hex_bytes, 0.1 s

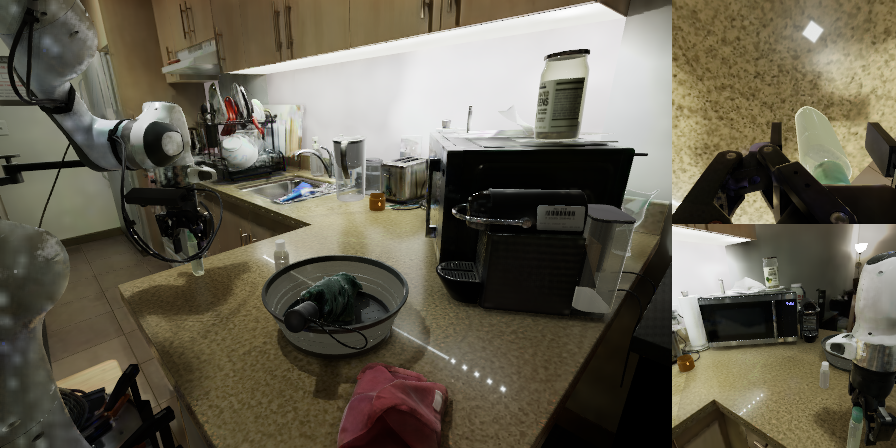R -372 331 783, 0 100 0, -97 0 22, 64. Camera 400, -1 33 94, 100 4 0

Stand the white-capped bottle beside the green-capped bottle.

800800800800800800463
